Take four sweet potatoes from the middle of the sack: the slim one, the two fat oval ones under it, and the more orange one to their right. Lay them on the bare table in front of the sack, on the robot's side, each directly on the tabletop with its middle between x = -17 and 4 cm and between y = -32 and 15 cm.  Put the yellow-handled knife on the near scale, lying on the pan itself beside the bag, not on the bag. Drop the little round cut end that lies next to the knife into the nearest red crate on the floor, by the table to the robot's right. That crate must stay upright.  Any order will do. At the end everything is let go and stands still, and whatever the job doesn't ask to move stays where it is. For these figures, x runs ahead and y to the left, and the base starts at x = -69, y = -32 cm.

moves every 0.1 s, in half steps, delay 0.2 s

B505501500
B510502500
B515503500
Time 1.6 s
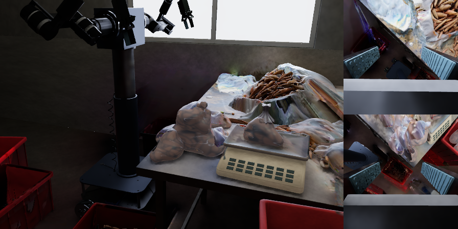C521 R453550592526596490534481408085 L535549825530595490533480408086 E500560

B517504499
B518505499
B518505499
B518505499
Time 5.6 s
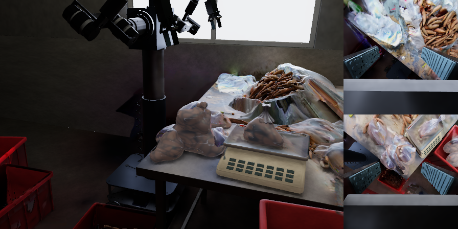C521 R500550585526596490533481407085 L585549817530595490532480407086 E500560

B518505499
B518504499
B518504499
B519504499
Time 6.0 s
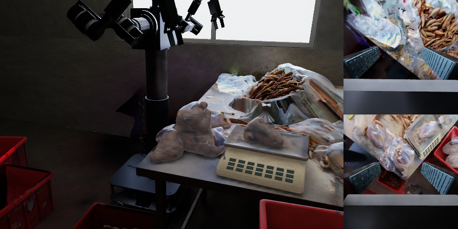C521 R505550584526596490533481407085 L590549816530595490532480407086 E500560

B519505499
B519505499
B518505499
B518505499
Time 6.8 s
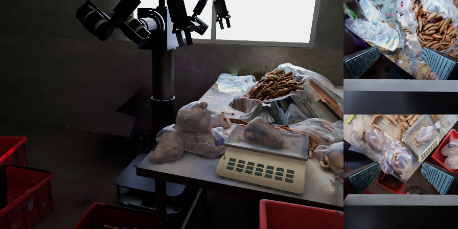C521 R515550582526596490532481407085 L601549814530595490531480407086 E500560

B518504499
B518504499
B514503499
B509503499
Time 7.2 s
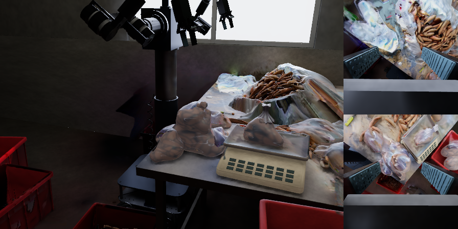C521 R519550582526596490532481407085 L606549813530595490531480407086 E500560

hold
hold
hold
hold
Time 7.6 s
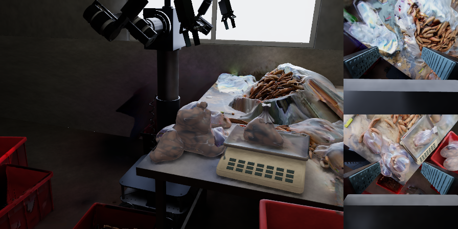C521 R521550581526596490532481407085 L608549813530595490531480407086 E500560

hold
R504502499498498501500
R514504497495494504500
R528508494492488507500
R542516493487480511500
R555524494482472515500
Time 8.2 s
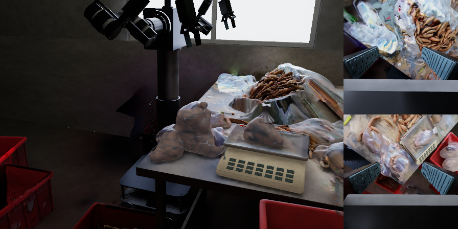C521 R524550581524596488537479409085 L608549812530595490531480407086 E500560

R570534498478466517500
R581546506477460519500
R591558515479454523500
R598574527479448525500
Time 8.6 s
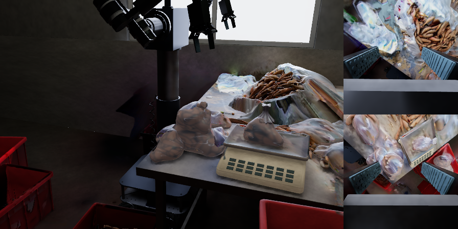C521 R539557580516596478561472426085 L608549812530595490531480407086 E500560

R602590545479440525500
R604608566480434527500
R597622588485432527500
R588634610488428526500
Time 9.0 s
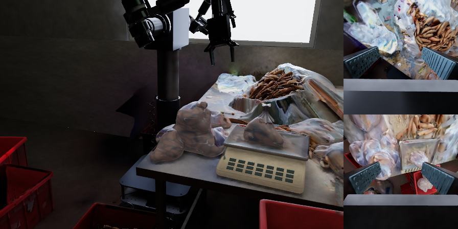C521 R561575588510594468591478465085 L608549812530595490531480407086 E500560

R575644632490426525500
R558650654494426524500
R541646671500426522500
R519638683503426518500
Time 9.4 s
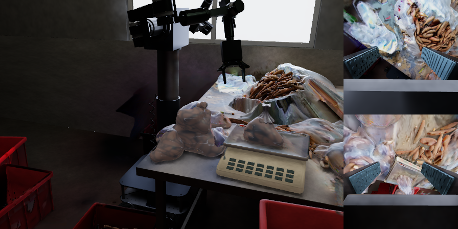C521 R578605615511594467598496521085 L608549812530595490531480407086 E500560

R501626690506430515500
R485612689509436514500
R471594684511442511500
R461576670512448508500
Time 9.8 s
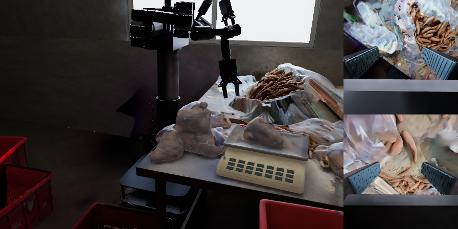C521 R580633654515596477573505568085 L608549812530595490531480407086 E500560

R461558651511456507500
R465540622508466504500
R470524590507474502500
R481512552504486500500
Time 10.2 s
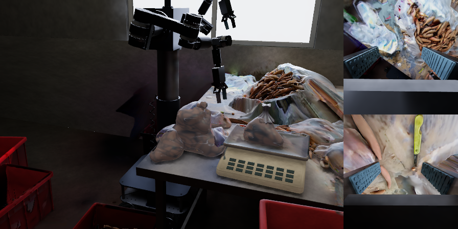C521 R573646686516598489546502589085 L608549812530595490531480407086 E500560

R494506517
hold
hold
hold
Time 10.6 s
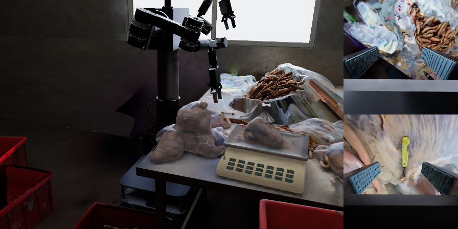C521 R571647692516598492541500591085 L608549812530595490531480407086 E500560

hold
R498508507500500500495
R497518516500498500495
R496522518501498502495
R496522517501498502491
R496522517500498500491
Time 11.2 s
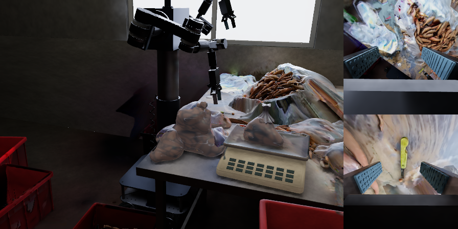C521 R570650695516598493540501592079 L608549812530595490531480407086 E500560

R497524510500500500491
R500528504500500500491
R498522501500500500491
R498522501500500500491
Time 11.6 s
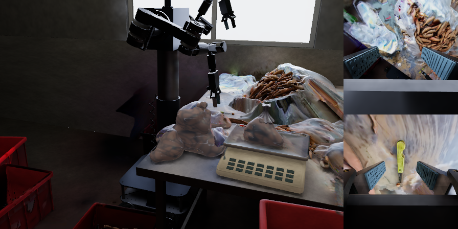C521 R570656697516598493539501592067 L608549812530595490531480407086 E500559

R500526500500500500493
R500522500500500500495
R498516501
R498514501
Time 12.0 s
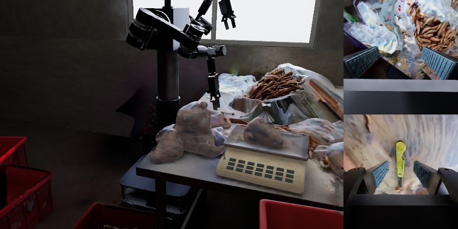C521 R570660697516598493539501592052 L608549812530595490531480407086 E500559

R500510500
R500504500
R500502500500500500495
R500500500500500500495
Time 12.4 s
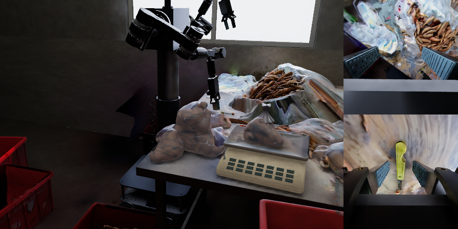C521 R570662697516598493539501592052 L608549812530595490531480407086 E500559

R500500500500500500491
R500500500500500500491
R500500500500500500491
R500500500500500500491
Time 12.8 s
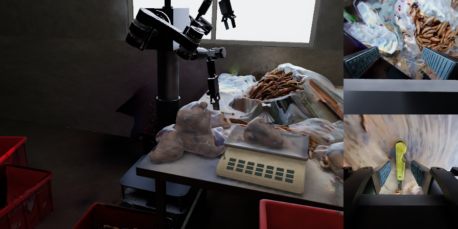C521 R570663697516598493539501592040 L608549812530595490531480407086 E500559

R500500500500500500491
R500500500500500500491
R500500500500500500491
R500500500500500500491
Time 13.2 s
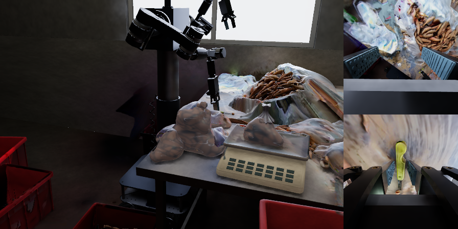C521 R570663697516598493539501592026 L608549812530595490531480407086 E500559

R500500500500500500491
R500500500500500500491
R500500500500500500495
R500500500500500500495
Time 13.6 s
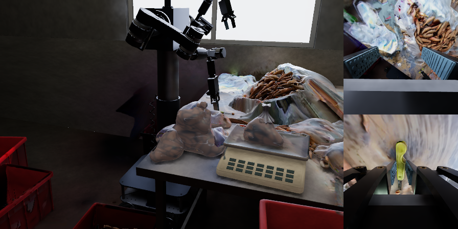C521 R570663697516598493539501592020 L608549812530595490531480407086 E500559

R500488500500500500495
R500476500500500500506
R500472500
R500472500
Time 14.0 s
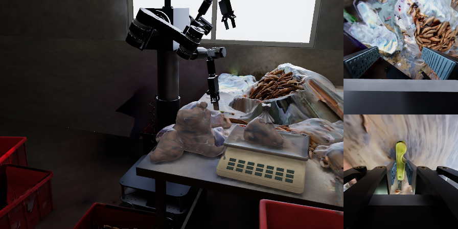C521 R570660697516598493539500592020 L608549812530595490531480407086 E500560

R502472499
R502472499
R500476500
R500476500
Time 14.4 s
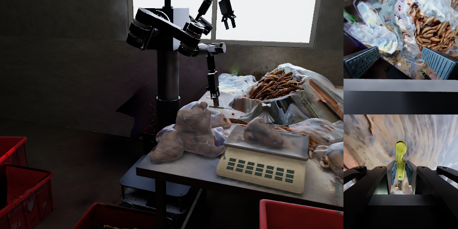C521 R570654698516598493538500592020 L608549812530595490531480407086 E500560

R502474499
R502472499
R500472500
R500472500
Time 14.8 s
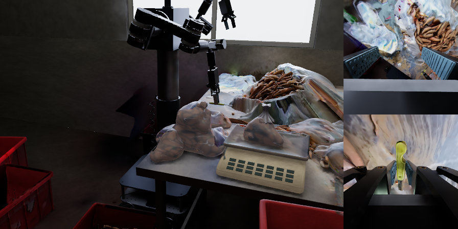C521 R570648698516598493538500592020 L608549812530595490531480407086 E500560

R502472499
R502476499
R502488499
hold
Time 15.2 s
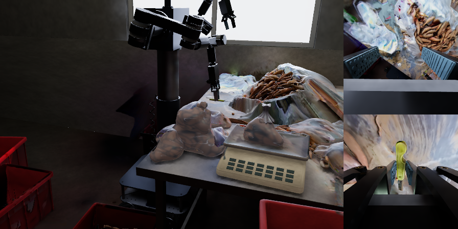C521 R570643698516598493538500592020 L608549812530595490531480407086 E500560

hold
hold
R505502490
R516504462499500503500
R532506426495500504500
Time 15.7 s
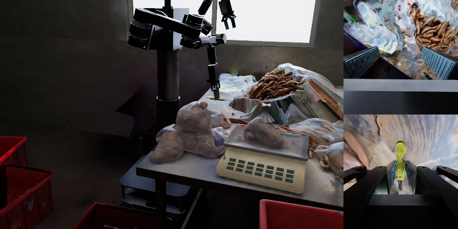C521 R570643697516598493539500592020 L608549812530595490531480407086 E500560

R547506391495502504500
R555504362496502506500
R556500336496502506500
R553492316496504506500
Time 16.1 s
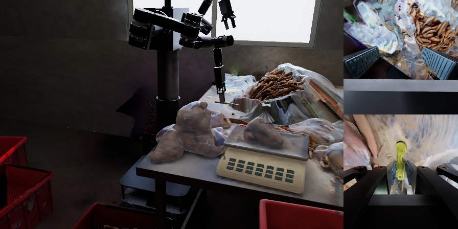C521 R579644675512599490538505593020 L608549812530595490531480407086 E500560

R549484300498504505500
R538474294
R528466287502506499500
R515462294504506499500
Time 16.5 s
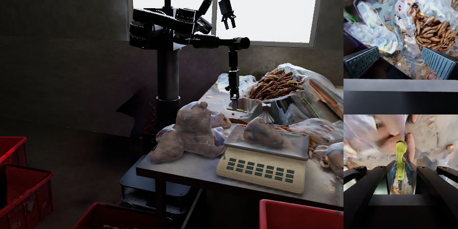C521 R589641634509599488538508592020 L608549813530595490531480407086 E500560

R502458303503506497500
R491454316504506494500
R483454334504506492500
R478458361504504492500
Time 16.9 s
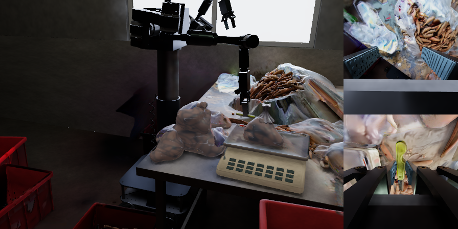C521 R590632593510599491539504592020 L608549813530595490531480407086 E500560

R478466389502504495500
R481476420502504495500
R489484453
R495494481
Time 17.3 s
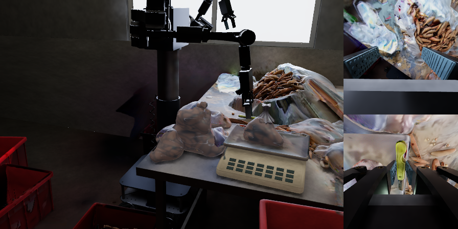C521 R585624568515599493542500591020 L608549812530595490531480407086 E500560

hold
hold
hold
hold
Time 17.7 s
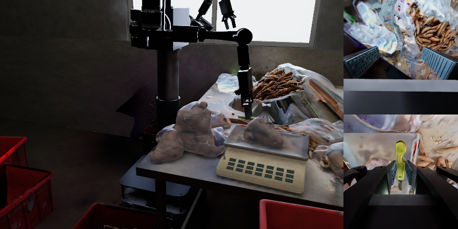C521 R584624565515599493543500590020 L608549812530595490531480407086 E500560

R504512505
R507522508
R507526508
R507526508
R508526510498498501500
R507516506
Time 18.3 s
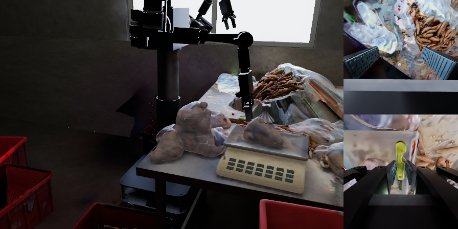C521 R585628566516599493543500590020 L609549812530595490531480407086 E500560

R501516502
R500524500
R499518498
R499512498
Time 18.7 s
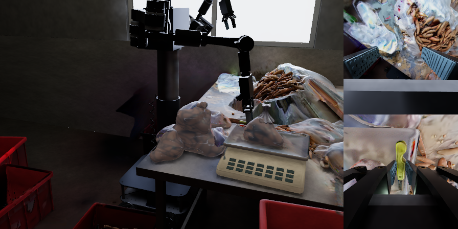C521 R586632567515599492542501591020 L609549812530595490531480407086 E500560

R500512500
R500510500
R500506500
R500502500500500500514
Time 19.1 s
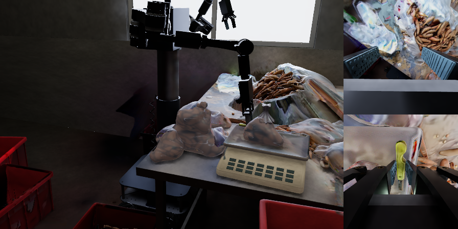C521 R586635567515599492542501591020 L609549812530595490531480407086 E500560

R500500500499500498513
R502500499499500498511
hold
hold
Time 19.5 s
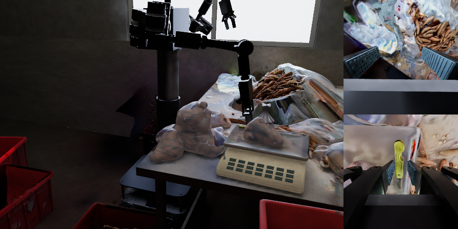C521 R587635568516598492541500591031 L608549812530595490531480407086 E500560

hold
hold
R497490503
R495476504
R497472503
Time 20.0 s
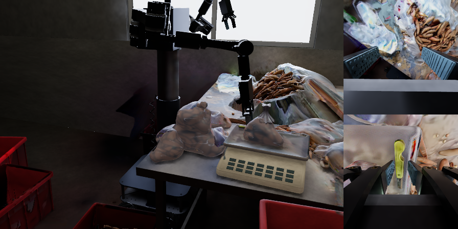C521 R586635568516598492541500591031 L608549812530595490531480407086 E500560

R497472503
R498478505
R497478503500500500526
R497474503500500500526
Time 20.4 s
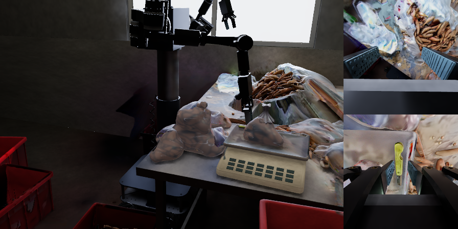C521 R585629569516598492541501591031 L608549812530595490531480407086 E500560

R498472505500502500518
R498474505500500500505
R498474505
R495472504
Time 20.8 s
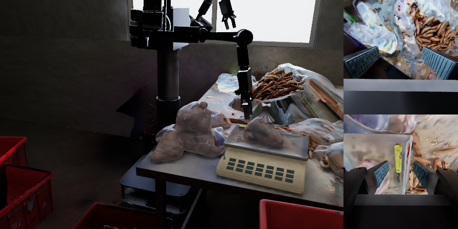C521 R585624570516598492542501591055 L608549812530595490531480407086 E500560

R495474504
R499486503
hold
hold
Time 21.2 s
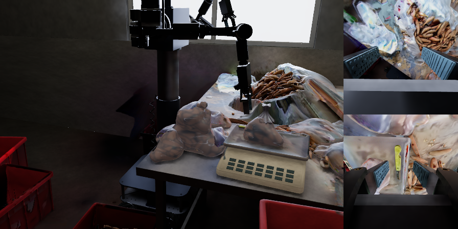C521 R584619571516598492541501591055 L608549812530595490531480407086 E500560

hold
R505504507
R515514529
R528528558499498503500
R538538590496496506500
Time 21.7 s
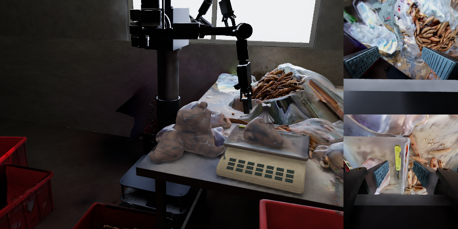C521 R585620573516598492542500591055 L609549812530595490530480407086 E500560

R545548618496494506500
R545556646497492503500
R540560669497492503500
R533560689498492501500
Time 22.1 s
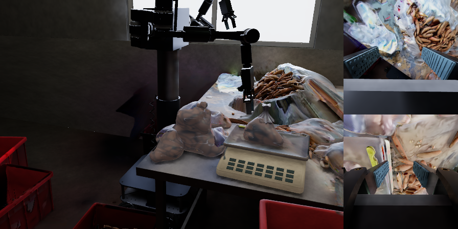C521 R594629596513599490540504591055 L609549812530595490530480407086 E500560

R519556709500490500500
R505550712500490500500
R492542710501490497500
R481534699505490496500
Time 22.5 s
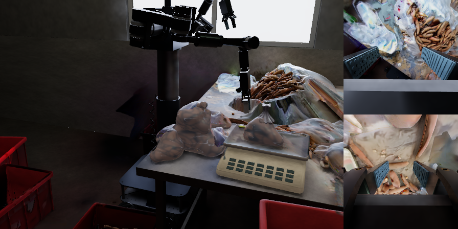C521 R599642638513599489536505593055 L609549812530595490531480407086 E500560

R473524677506492498500
R470514648504494499500
R475508614503494497500
R484504566
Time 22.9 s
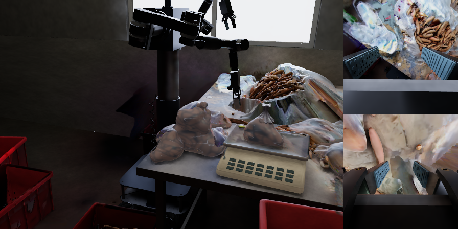C521 R595647676516599493531502595055 L608549812530595490531480407086 E500559

R493502526
R498500505
hold
hold
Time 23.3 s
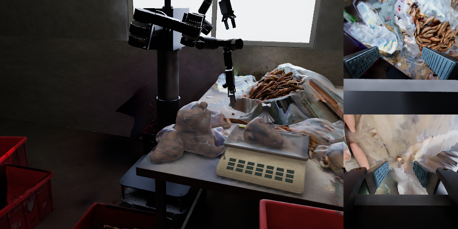C521 R593648685517598494529501596055 L608549812530595490531480407086 E500559

hold
R501512497502500499495
R502524495502500499495
R500528494501500502495
R499528496501500502493
R500528496500500500493
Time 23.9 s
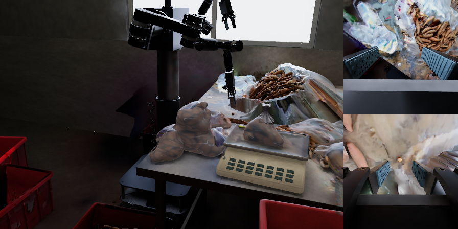C521 R593651684516599495530500595049 L608549812530595490531480407086 E500559

R500522496500500500493
R499522498
R500526500
R501528502
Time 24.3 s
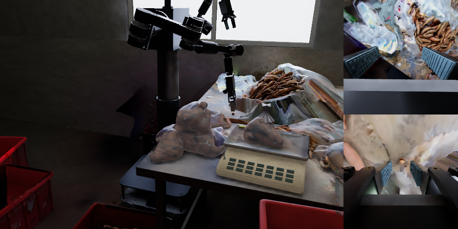C521 R593657683516599495530500595041 L608549812530595490531480407086 E500559

R499522503
R498518501
R500510500
hold
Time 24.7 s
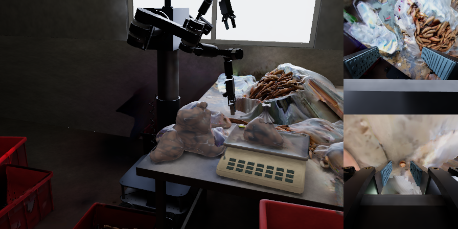C521 R593662683516599495530500595041 L608549812530595490531480407086 E500559

R501502502500500500495
R500502500500500500495
R500500500500500500493
R500500500500500500493
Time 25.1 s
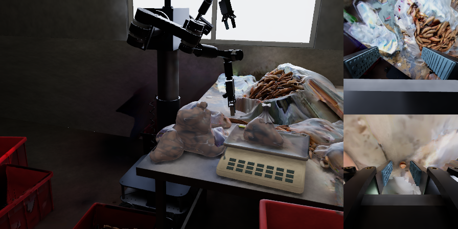C521 R593662683516599495530500595036 L608549812530595490531480407086 E500559

R500500500500500500495
R500500500500500500493
R500500500500500500493
R500500500500500500495
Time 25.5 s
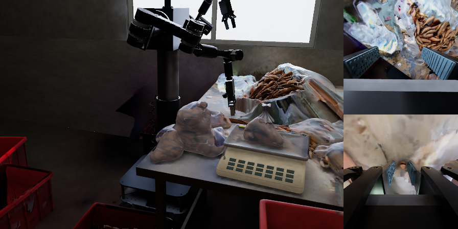C521 R593662683516599495530500595028 L608549812530595490531480407086 E500559

R500500500500500500493
R500500500500500500493
R500500500500500500493
R500500500500500500494
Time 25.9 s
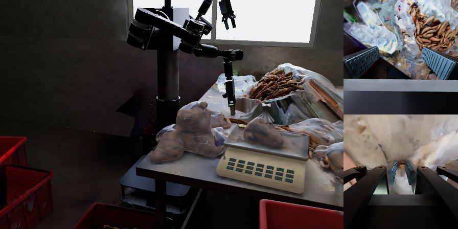C521 R593662683516599495530500595015 L608549812530595490531480407086 E500559

R500500500500500500495
R500500500500500500495
R500488500500500500507
R500476500
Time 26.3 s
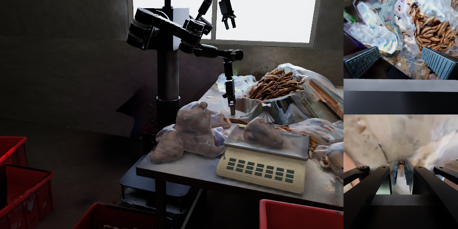C521 R593662683516599495530500595015 L608549812530595490531480407086 E500559

R500472500
R500472500
R502472499
R502480499
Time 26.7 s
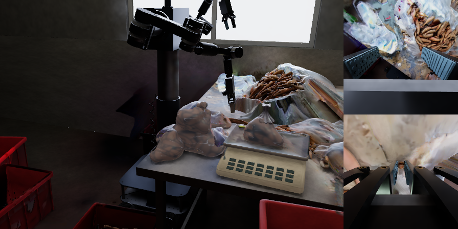C521 R592657684516599495529500596015 L608549812530595490531480407086 E500560

R502480499
R500474500
R500472500
R500472500
